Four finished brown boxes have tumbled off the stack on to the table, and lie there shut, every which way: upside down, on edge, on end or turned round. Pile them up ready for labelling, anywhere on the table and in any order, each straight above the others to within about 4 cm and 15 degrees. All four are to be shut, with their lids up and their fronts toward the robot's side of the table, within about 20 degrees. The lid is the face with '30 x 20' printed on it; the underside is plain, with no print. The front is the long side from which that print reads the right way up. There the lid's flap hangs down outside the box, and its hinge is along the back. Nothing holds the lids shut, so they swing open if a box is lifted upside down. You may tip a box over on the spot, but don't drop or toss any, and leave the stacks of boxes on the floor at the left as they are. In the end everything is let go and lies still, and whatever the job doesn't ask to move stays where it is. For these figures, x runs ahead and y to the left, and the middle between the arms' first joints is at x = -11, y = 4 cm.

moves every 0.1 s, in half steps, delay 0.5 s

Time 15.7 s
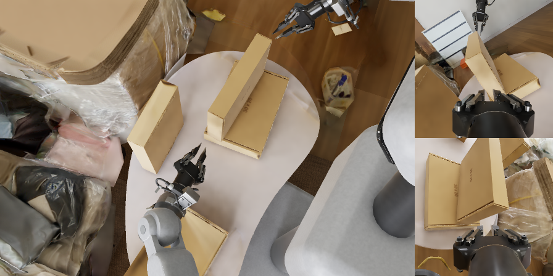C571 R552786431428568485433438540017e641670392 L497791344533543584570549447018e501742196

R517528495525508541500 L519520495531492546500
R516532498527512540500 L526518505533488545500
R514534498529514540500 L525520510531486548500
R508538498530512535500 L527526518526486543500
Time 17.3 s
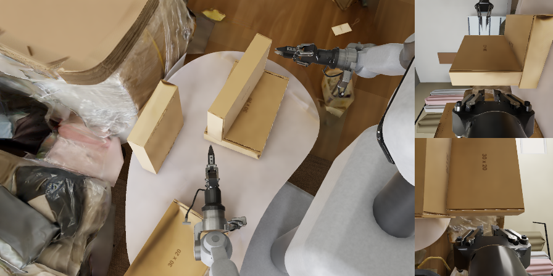C571 R554801428401500516500400501017e637720378 L502802347496502600500600498018e524752197

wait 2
R478500502 L500502523
R455504504 L502504545
R443502497 L506504561
R443502488 L508508562
R459500478 L513506550
R471498468 L516504537
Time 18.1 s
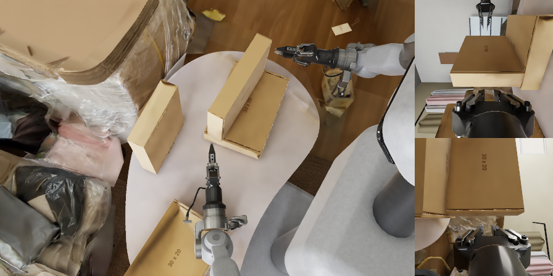C571 R554801428401500516500400500017e637721378 L503801349496501600500600499018e524753199

R488502478e516502490 L511506518
R492504479e511506489 L515504510
R492484479496496499500 L518478506499502496500
R492462479495496495500 L518456506498502494500
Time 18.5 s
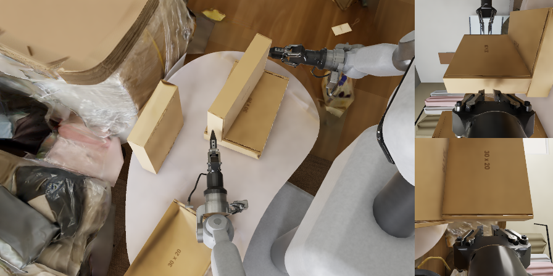C571 R544802427401500516500400500017e635722378 L504801360496500600500600500018e524756208

R479446485484494479500 L514438507490502478500
R467446486474490464500 L503438510481500461500
R463452487471488460500 L503440512482498457500
R466472482470490458500 L502460508480498456500
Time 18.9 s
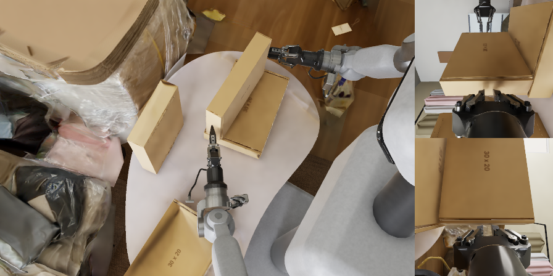C571 R542800427402500518500400498017e637719378 L503802363494501600500600499017e524756210

R475494476470490456500 L507484504477498454500
R476496480472490458500 L507490504480496456500
R485504481473492460500 L514498507482496455500
R487506483475492461500 L520498507484498455500
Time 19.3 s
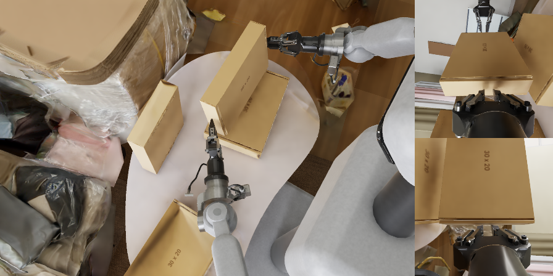C571 R540791431404522515479403509017e643698386 L503793366494513599520597488017e525755206

R490510480478492463500 L522502505485498459500e490502517
R492508479479494466500 L520502505486498462500e486502518
R496516476479494466500 L525508502486500464500
R500520475479494466500 L527510501488498464500
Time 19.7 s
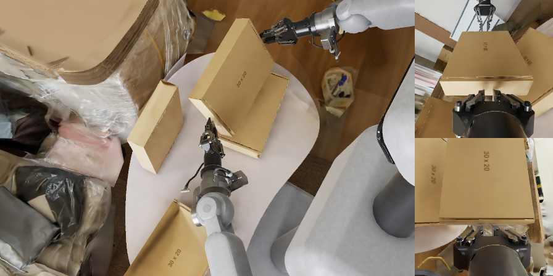C571 R538791432417555504448419526017e642679392 L503793365498533594551581473017e526756206

R502526475479496466500 L531518500485498460500
R507534473478496464500 L539526498484498457500e491502519
R514548467477496461500e448598499 L542540495484498455500e488500518
R517558464475496459500e430600500 L551554489483502453500
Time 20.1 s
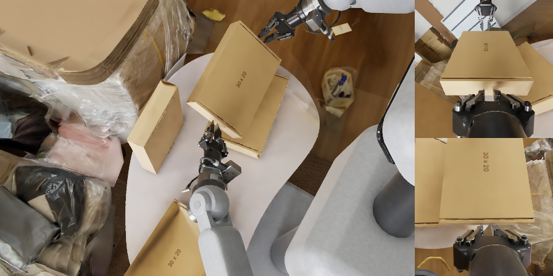C571 R539795431437577493426443535017e640680392 L506797364507545589574558465017e525756210

R517568462479498466500 L549562489485500460500
R518570468483498474500 L544558494489500468500
R511562472488498485500 L531544500497500480500e489500511
R494548479493498498500 L515534508502500493500e481498507
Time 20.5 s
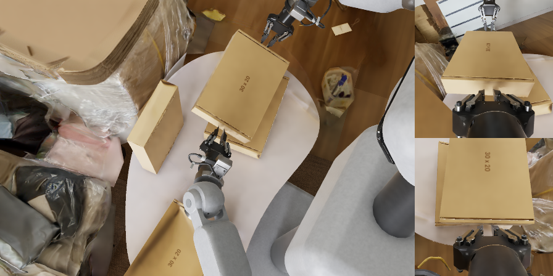C571 R544802429463591481412473539017e635693393 L512804362519553583588528461017e525757213

R495524495 L502510491
R503512510 L490498472
R510482522 L483482453
R517458533e504468515 L472482435
